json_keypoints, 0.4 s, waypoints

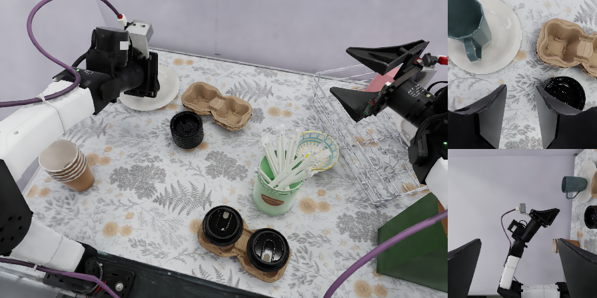R 430 -146 341, 64 77 0, 0 0 -100, 92. L 445 285 189, 81 -2 -58, -1 -100 3, 36. Camera -31 -23 750, 51 13 -85, 24 -97 0
{"right": {"points": [353.1, -238.0, 340.4, 430.2, -146.2, 396.6, 430.4, -146.1, 284.4]}, "left": {"points": [347.7, 288.3, 258.7, 444.9, 257.4, 189.6, 445.4, 313.4, 188.0]}}

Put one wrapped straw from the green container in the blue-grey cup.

{"right": {"points": [353.0, -237.9, 340.4, 430.2, -146.2, 396.6, 430.3, -146.1, 284.5]}, "left": {"points": [233.2, 189.0, 245.9, 322.8, 125.8, 189.7, 341.2, 178.6, 187.6]}}
